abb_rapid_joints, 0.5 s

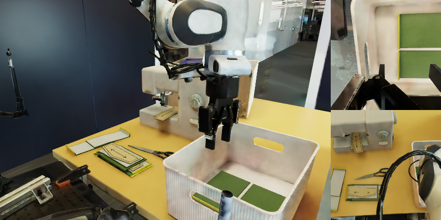R joints -1 18 -23 -116 2 129 59, 530 -246 217, -8 -6 -100, 99 9 -8, 67. Camera 73 -566 493, 63 70 -33, 75 -66 0
MoveAbsJ [-1.0,17.6,-23.2,-115.6,2.4,128.9,59.5], vmax, fine, tool0;
g_MoveTo 67.2;

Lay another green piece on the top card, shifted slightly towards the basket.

MoveAbsJ [-10.0,30.0,-22.5,-102.6,8.8,125.8,47.1], vmax, fine, tool0;
g_MoveTo 67.5;
